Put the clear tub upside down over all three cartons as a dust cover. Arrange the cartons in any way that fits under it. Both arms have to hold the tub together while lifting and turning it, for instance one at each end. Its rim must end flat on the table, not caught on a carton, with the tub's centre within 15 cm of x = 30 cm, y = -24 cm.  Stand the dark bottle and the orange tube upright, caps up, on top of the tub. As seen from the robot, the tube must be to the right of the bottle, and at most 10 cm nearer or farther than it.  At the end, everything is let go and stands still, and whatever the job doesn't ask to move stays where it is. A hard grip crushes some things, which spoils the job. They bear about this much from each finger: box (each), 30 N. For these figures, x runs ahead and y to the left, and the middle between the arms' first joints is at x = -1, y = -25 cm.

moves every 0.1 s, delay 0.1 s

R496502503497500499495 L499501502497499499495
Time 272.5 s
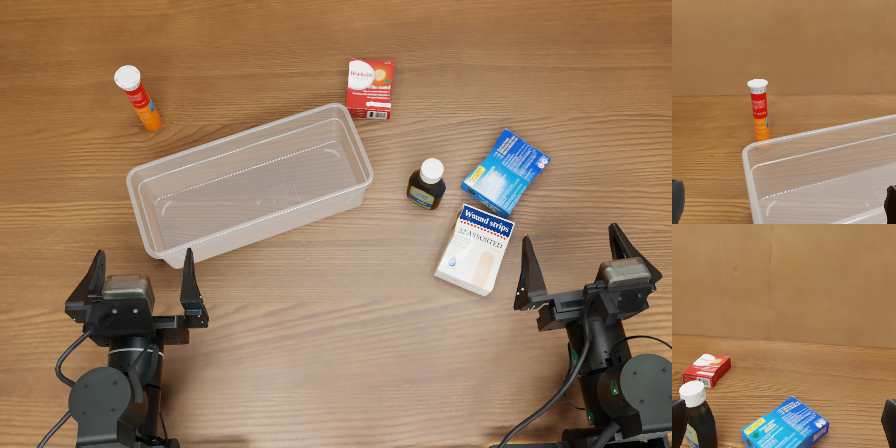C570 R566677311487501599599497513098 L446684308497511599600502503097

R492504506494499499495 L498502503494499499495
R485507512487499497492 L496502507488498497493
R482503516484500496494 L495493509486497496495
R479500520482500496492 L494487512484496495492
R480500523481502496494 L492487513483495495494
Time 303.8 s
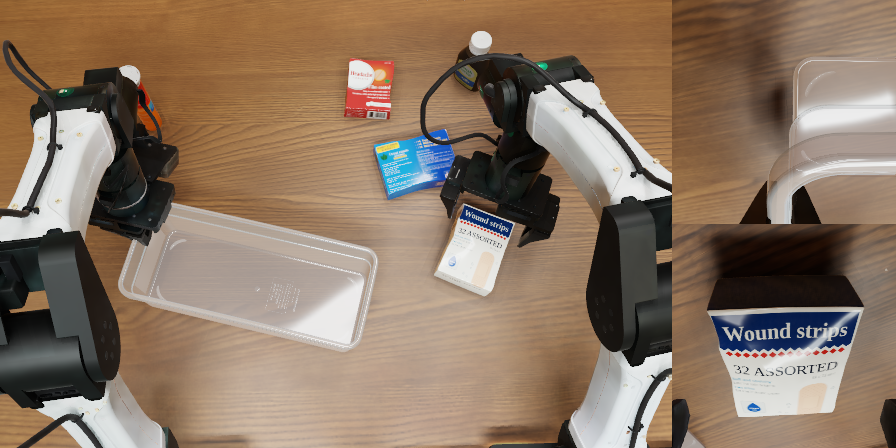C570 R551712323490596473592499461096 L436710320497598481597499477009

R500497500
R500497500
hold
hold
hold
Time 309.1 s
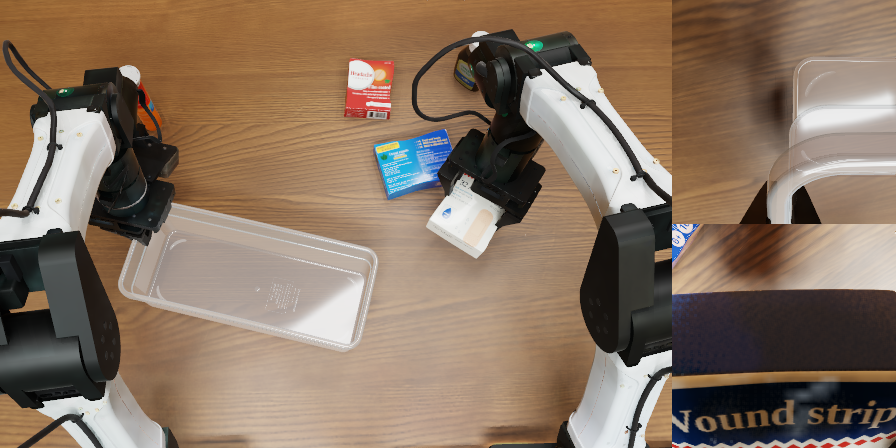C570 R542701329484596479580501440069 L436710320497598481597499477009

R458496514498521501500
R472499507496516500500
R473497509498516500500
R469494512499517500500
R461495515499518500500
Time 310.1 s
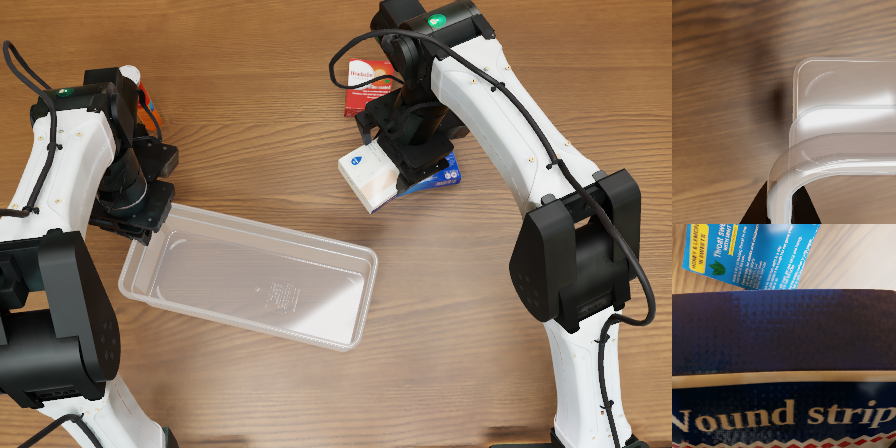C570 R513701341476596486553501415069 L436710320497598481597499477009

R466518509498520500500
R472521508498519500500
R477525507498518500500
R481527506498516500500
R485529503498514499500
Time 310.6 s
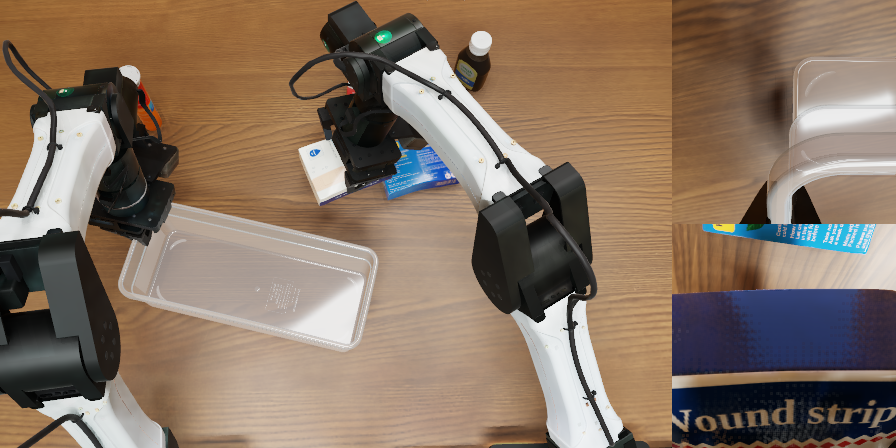C570 R500710346472596492535502406069 L436710320497598481597499477009

R494524496496510498500
R499524493495507497500
R501522495497505497500
R501523496498504498500
R502522494497503497500
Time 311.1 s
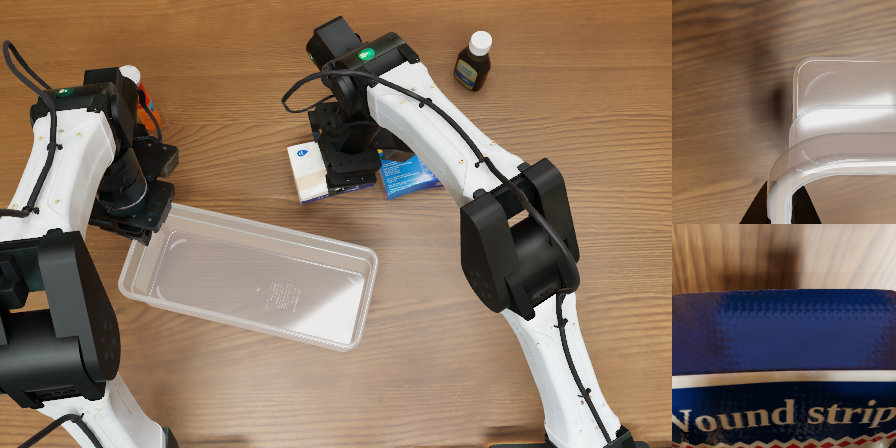C570 R497718346471596494526501403069 L436710320497598481597499477009

R503520493497501497500
R503517494498501498500
R504515494
R504514494
R504511494
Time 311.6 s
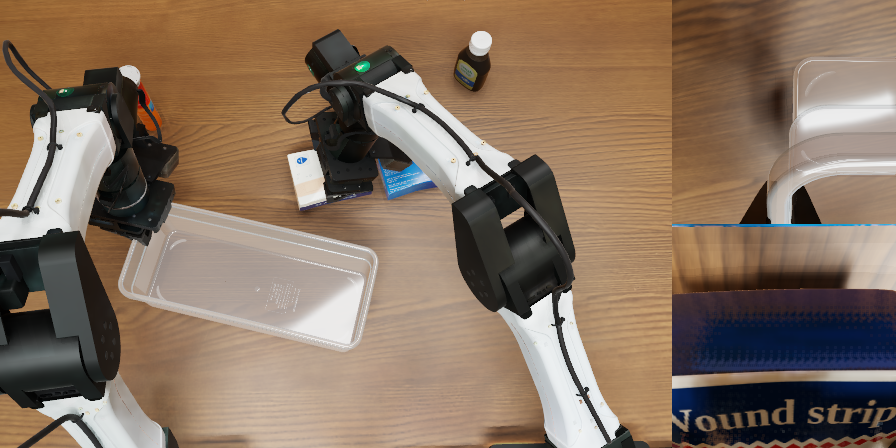C570 R497724346471596493524500403069 L436710320497598481597499477009

R504511495
R504512494498500498500
R504510494498500498500
R505509494498500497500
R504507494
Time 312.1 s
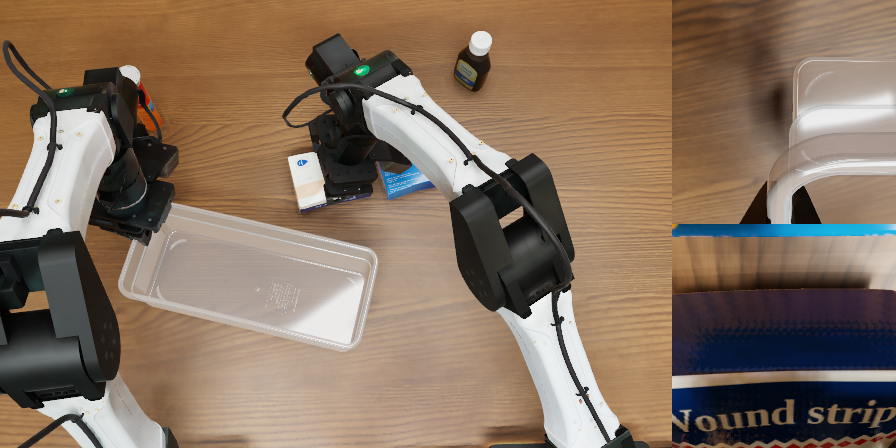C570 R497725346471596493524500403069 L436710320497598481597499477009

R504506495
R504506495
R504506495
R504505495
R503504496
R502502498
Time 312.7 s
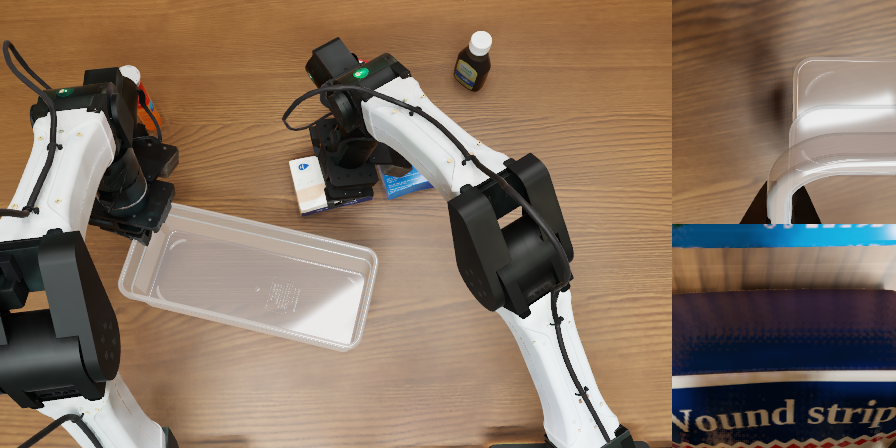C570 R497726345472596492524499403069 L436710320497598481597499477009

R502502498
R502502499
R502501499
R502501499
R502501499
R502501499
R502501499
R502501499
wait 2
R501501500500500500529
R501501500500500500529
R498497502501500501516
R495494504
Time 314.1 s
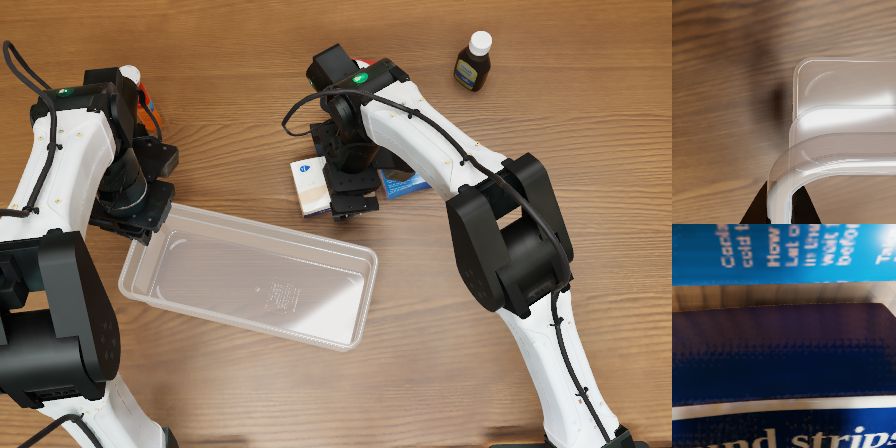C570 R499728344475596491524497403096 L436710320497598481597499477009

R495494504501500503500
R495494503501500503500
R496490504
R498487504
R500477506
R503469506
R505457508503499503500
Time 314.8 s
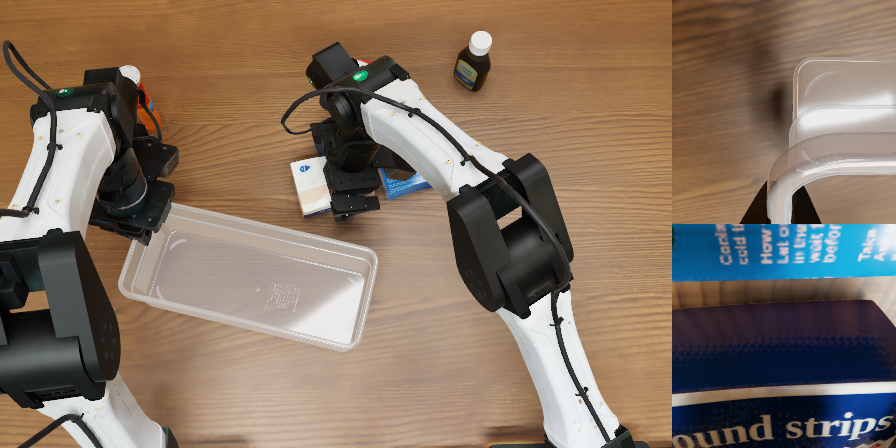C570 R499726343476597489524495403096 L436710320497598481597499477009

R506447510504499504500
R507432512509495503500
R508421512513492503500
R507421512517486501500
R508427513520482499500
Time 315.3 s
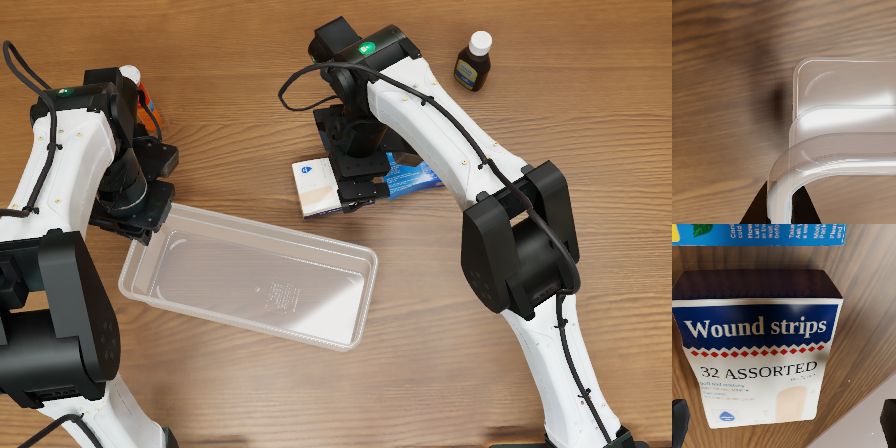C570 R502708342479597489530496405096 L436710320497598481597499477009

R512454518520479496500
R515477523518477494500
R518495525516475492500
R519503529515474491500
R521512530514474490500
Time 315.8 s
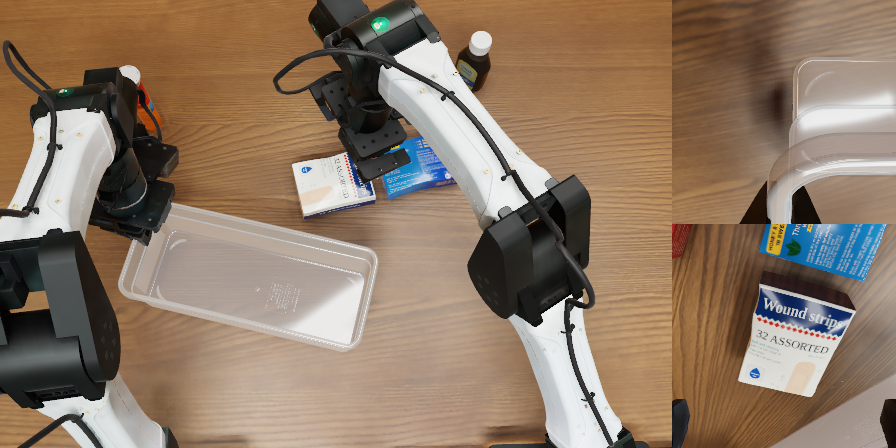C570 R506700348486599503554510416096 L436710320497598481597499477009

R523518532513475489500
R526524530511475488500
R527528527509475486500
R523527525509475485500
R519522525509475485500
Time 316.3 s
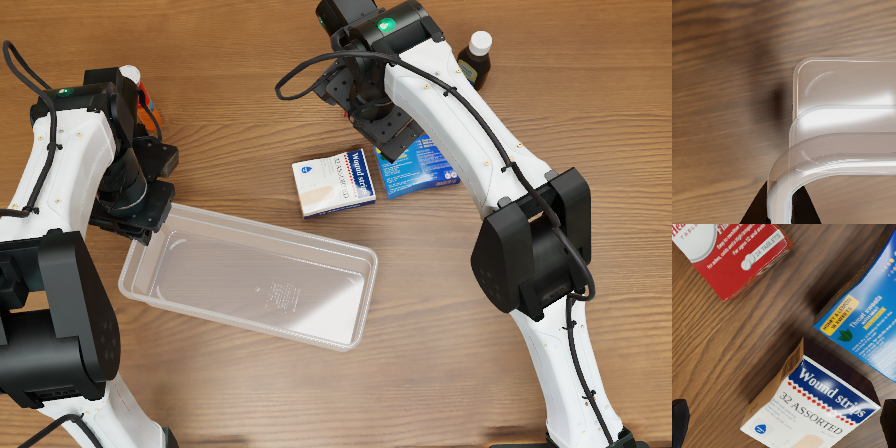C570 R510706359493598517577516439096 L436710320497598481597499477009

R514518524509475485500
R512516524509475485500
R509514524509476486500
R508511522509478487500
R507508518507482489500
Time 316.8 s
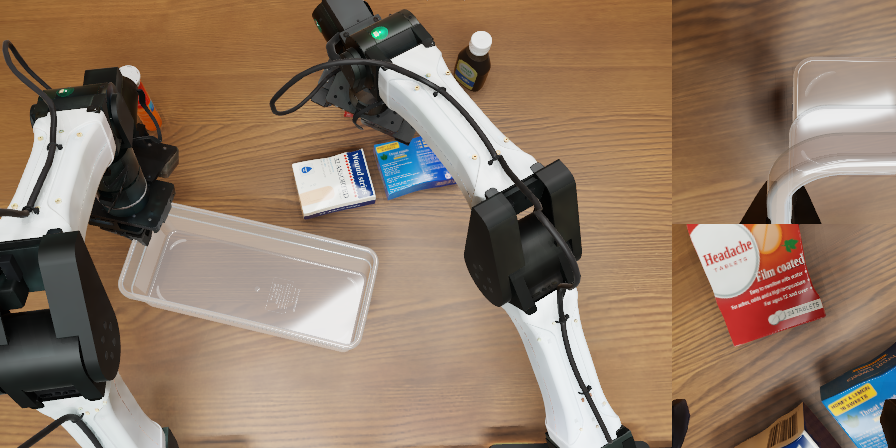C570 R512711368500596528593511465096 L436710320497598481597499477009

R507507514506484490500
R506509512504486491500
R506511510504488491500
R506512510503488491500
R507511507502491493500
